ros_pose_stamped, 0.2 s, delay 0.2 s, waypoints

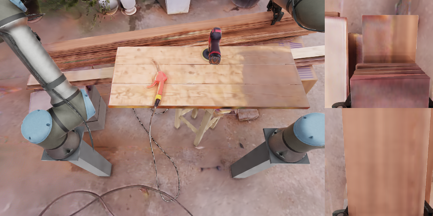R 836 -624 674, 0 -1 -100, -98 -18 0, 78. L 570 794 662, -1 -1 -100, 98 18 -1, 78. Camera -267 23 1595, 45 3 -89, 2 -100 -2
right_pose: {position: {x: 0.8357, y: -0.6244, z: 0.6742}, orientation: {x: 0.769, y: -0.639, z: 0.003, w: 0.001}}
right_gripper: {position: 0.0776}
left_pose: {position: {x: 0.5703, y: 0.7938, z: 0.6616}, orientation: {x: -0.639, y: -0.769, z: 0.008, w: 0.001}}
left_gripper: {position: 0.0777}

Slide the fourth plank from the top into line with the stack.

right_pose: {position: {x: 0.8173, y: -0.6010, z: 0.6730}, orientation: {x: 0.772, y: -0.635, z: 0.001, w: 0.002}}
right_gripper: {position: 0.0636}
left_pose: {position: {x: 0.5679, y: 0.8198, z: 0.6635}, orientation: {x: -0.644, y: -0.765, z: 0.002, w: 0.002}}
left_gripper: {position: 0.0636}
